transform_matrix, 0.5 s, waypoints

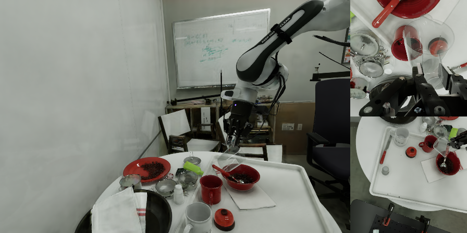R 585 -70 242, 15 37 -92, -90 44 3, 25. Camera 409 567 518, 55 -80 -24, -83 -55 -7
matrix: -0.416 -0.897 0.150 0.585 -0.819 0.441 0.367 -0.070 -0.395 0.029 -0.918 0.242; gripper: 0.025

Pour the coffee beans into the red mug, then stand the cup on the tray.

matrix: -0.530 -0.830 -0.174 0.493 -0.787 0.558 -0.264 -0.128 0.316 -0.004 -0.949 0.224; gripper: 0.016
